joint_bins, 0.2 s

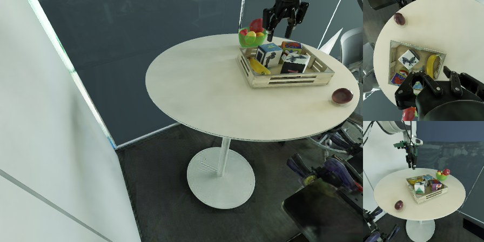R joints -4 11 3 -113 -2 121 16, 586 -19 178, -4 -3 -100, 25 97 -4, 64. Camera 138 565 427, 67 -26 -70, -43 -90 -7

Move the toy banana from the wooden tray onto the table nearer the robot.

126 136 127 133 129 134 129 185
